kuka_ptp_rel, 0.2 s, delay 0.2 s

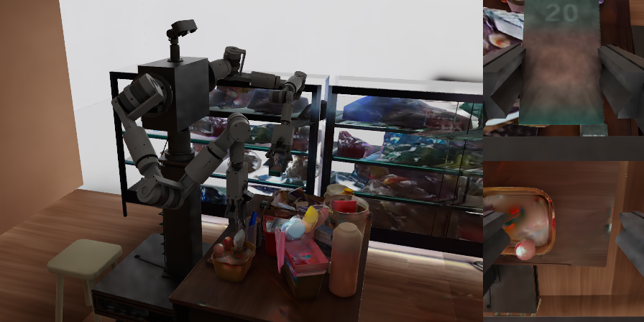R joints 129 -52 -81 -99 52 138 27, 398 -471 257, 0 2 -100, 1 -100 -2, 74. L joints 18 49 -2 -117 -70 44 -7, 368 110 235, 1 -57 -82, -100 -2 1, 48. Camera 849 -1678 947, -32 88 -34, 94 34 0

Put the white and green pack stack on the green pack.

L: PTP_REL {A1 9.26, A2 -2.97, A3 -0.61, A4 -0.65, A5 7.00, A6 -2.62, A7 2.33}
L: GRIP(46.2)
